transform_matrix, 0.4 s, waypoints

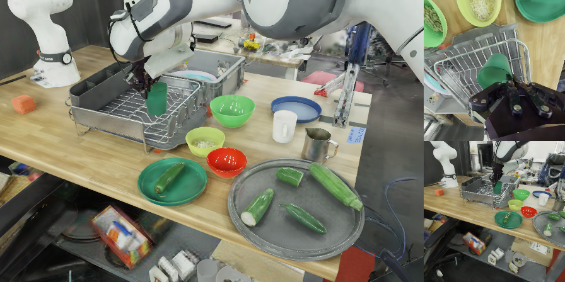R 820 197 183, 30 2 -95, -41 91 -11, 6. Camera -47 369 602, 76 -33 -56, -40 -92 0
matrix: -0.862 -0.408 0.299 0.820 -0.424 0.906 0.015 0.197 -0.277 -0.114 -0.954 0.183; gripper: 0.006

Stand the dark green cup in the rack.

matrix: -0.852 -0.410 0.327 0.837 -0.426 0.904 0.024 0.197 -0.305 -0.119 -0.945 0.127; gripper: 0.000
